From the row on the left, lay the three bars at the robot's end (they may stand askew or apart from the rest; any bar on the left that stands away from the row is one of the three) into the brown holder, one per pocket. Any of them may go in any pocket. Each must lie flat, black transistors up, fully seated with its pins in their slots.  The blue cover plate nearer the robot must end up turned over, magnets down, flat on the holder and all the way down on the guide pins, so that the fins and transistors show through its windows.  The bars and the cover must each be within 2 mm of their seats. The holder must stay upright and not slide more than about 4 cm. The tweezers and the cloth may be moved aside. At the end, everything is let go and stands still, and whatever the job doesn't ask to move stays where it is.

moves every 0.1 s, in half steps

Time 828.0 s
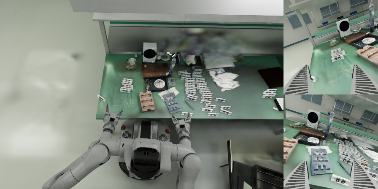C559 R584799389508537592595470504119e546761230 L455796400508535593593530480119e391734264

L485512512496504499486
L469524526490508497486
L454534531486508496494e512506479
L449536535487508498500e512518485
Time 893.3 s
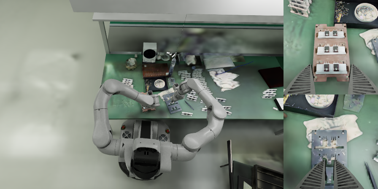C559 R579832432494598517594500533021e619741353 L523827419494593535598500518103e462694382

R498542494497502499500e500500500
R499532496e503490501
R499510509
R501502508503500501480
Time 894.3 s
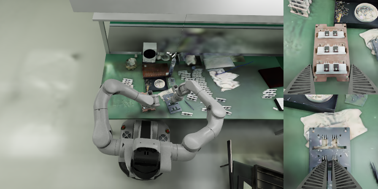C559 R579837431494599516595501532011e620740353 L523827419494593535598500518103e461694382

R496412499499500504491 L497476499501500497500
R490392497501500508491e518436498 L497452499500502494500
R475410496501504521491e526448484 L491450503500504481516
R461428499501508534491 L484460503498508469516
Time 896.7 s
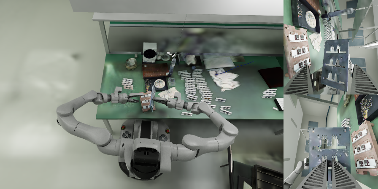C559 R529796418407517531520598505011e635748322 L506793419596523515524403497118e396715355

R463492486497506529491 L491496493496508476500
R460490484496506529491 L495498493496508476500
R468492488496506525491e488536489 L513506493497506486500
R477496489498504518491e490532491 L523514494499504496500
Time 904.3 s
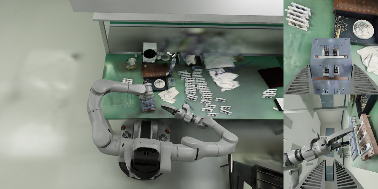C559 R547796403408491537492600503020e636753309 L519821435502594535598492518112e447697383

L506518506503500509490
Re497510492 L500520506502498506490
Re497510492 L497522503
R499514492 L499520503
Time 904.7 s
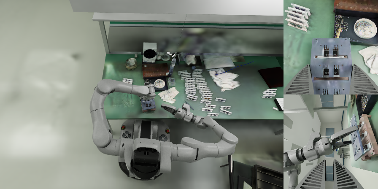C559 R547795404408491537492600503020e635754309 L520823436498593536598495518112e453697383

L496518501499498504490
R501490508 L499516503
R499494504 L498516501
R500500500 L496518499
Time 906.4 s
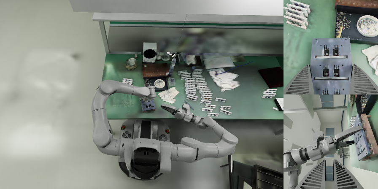C559 R547796403408491537492600503020e635754309 L519828436496594535598497519112e455700384

hold
hold
L504502494
L504502494
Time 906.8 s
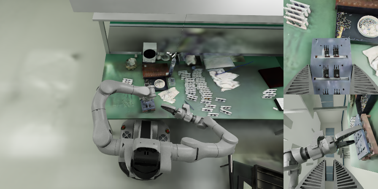C559 R547796403408491537492600503020e635754309 L519829437496594535598497519112e455700384

L503504497
L502504499
L502504499
hold
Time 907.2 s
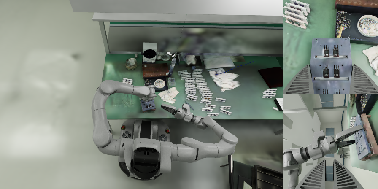C559 R547796403408491537492600503020e635754309 L519829437497594535598496519112e455700384

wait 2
L502502499
L502502499499502503490
hold
L502502499
L500502500499500504490
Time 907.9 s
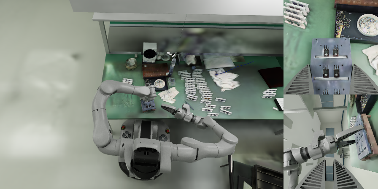C559 R547796403408491537492600503020e635754309 L520829437496594534598498518112e456700384

L499502498e519498500
hold
L499500498499500503490
hold
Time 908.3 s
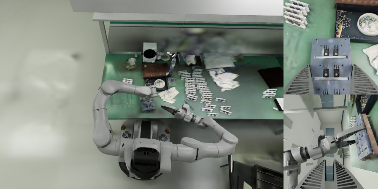C559 R547796403408491537492600503020e635754309 L520830437495594534598499519112e458700384

hold
L497502499
L497504499
L497504499
L497506499
L498506501
L500500500
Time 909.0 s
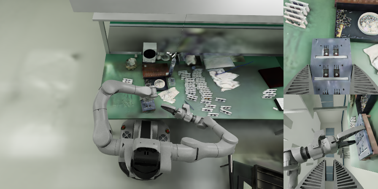C559 R547796403408491537492600503020e635754309 L520830436494594534598500518112e459700384

L500500500
hold
hold
L500500500500500500514
L500500500500500500509
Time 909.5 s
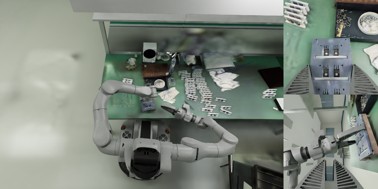C559 R547796403408491537492600503020e635754309 L520830436494594533598500518114e459700384

L501500502500500500508
hold
hold
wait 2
L499486498
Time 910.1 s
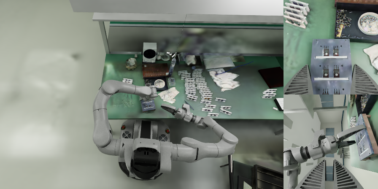C559 R547796403408491537492600503020e635754309 L520830436494594533598500518118e459699384

L499472498
L496448501500504500500
L494432502502506499500
L487420500502510499500
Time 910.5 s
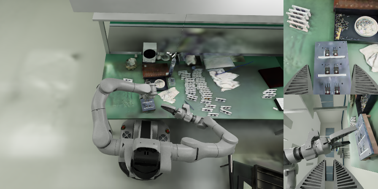C559 R547796403408491537492600503020e635754309 L519822436495594533599500516118e457694383

L482416498502514499500
L488444502502510499500
L495478504
L500494500
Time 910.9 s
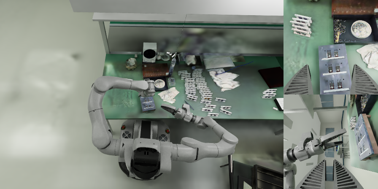C559 R547796403408491537492600503020e635754309 L517812435497594534600499510118e452686380

hold
hold
hold
hold
hold
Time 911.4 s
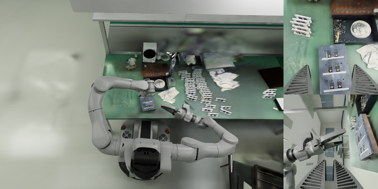C559 R547796403408491537492600503020e635754309 L517812435497594534600499510118e451686380

hold
hold
hold
hold
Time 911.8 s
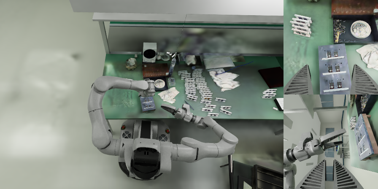C559 R547796403408491537492600503020e635754309 L517812435497594534600499509118e451686380

hold
hold
hold
hold
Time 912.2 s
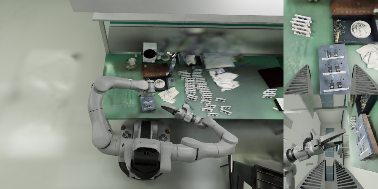C559 R547796403408491537492600503020e635754309 L517812435497594534600499509118e451686380

hold
hold
hold
hold
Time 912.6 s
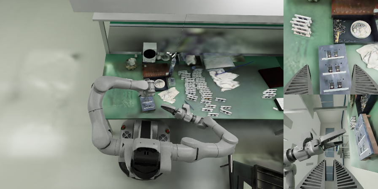C559 R547796403408491537492600503020e635754309 L517812435497594534600499509118e451686380

done
